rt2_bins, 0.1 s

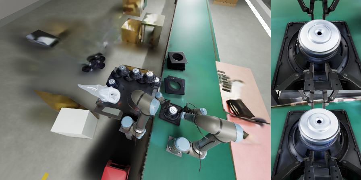R 381 -248 30, 3 61 -80, 100 -3 1, 32. L 386 -99 35, -1 -54 -84, -100 3 -1, 32. Camera -263 91 1304, 51 19 -84, 37 -93 1

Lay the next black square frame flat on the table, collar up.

0 128 126 131 128 128 128 149 128 130 131 128 128 128 149
